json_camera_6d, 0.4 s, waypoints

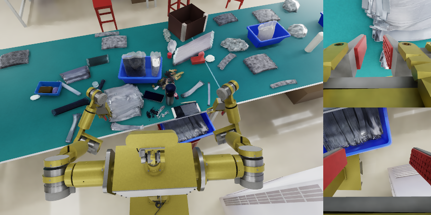R 383 52 1246, 0 49 87, 100 -7 4, 83. L -407 84 1324, 1 50 87, 100 -9 4, 25. Camera 1235, 0 -51 -86
{"right": {"position": [0.383, 0.052, 1.246], "rotation": [-0.077, -0.871, 0.485, 0.997, -0.066, 0.039], "gripper": 0.083}, "left": {"position": [-0.407, 0.084, 1.324], "rotation": [-0.096, -0.863, 0.496, 0.995, -0.087, 0.041], "gripper": 0.025}}

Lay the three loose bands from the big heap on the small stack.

{"right": {"position": [0.383, 0.052, 1.246], "rotation": [-0.077, -0.872, 0.484, 0.997, -0.066, 0.041], "gripper": 0.083}, "left": {"position": [-0.404, 0.093, 1.345], "rotation": [-0.095, -0.861, 0.499, 0.995, -0.083, 0.045], "gripper": 0.026}}
